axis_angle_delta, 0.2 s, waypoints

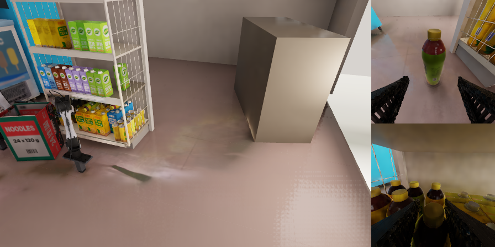R 472 -123 241, 99 13 7, 13 -99 2, 49. L 377 323 69, 90 -23 -38, -25 -97 0, 94. Camera -907 -1571 1074, 80 27 -53, 32 -95 0

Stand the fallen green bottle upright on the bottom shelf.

right position: -2.8 -0.3 0.0; rotation: 0.06 -0.12 -0.99 6.8
left position: 0.0 0.0 -0.1; rotation: 0.41 0.35 -0.84 0.2; gripper: 9.4
